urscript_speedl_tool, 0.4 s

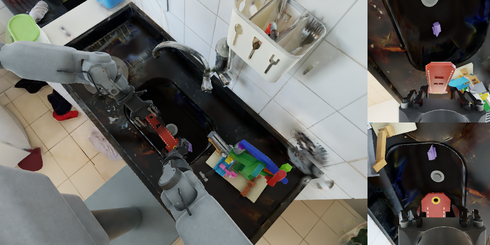R -43 790 203, -12 79 60, -79 29 -54, 69. L -85 759 249, 55 73 -41, 79 -30 54, 39. Camera 1080, 0 94 34, 100 0 0

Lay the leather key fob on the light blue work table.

speedl(in_tool([0.000, 0.000, 0.000, 0.00, 0.00, 0.00]), a=5) # right
rq_move(202) # right
speedl(in_tool([0.000, 0.000, 0.000, 0.00, 0.00, 0.00]), a=5) # left
rq_move(255) # left
